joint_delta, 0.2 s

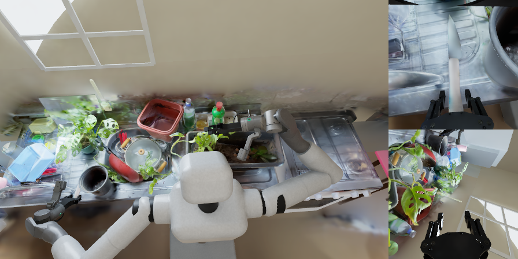R joints 66 70 -37 -123 14 -37 47, 295 -33 439, 11 93 -36, -22 38 90, 46. L joints 66 50 -59 -73 -35 16 -57, 166 687 24, 59 -5 -80, -9 -100 0, 42. Camera -160 48 1242, 50 -2 -87, -6 -100 -1

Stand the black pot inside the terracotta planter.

R500500500500500500500501 L532477457471502510483501
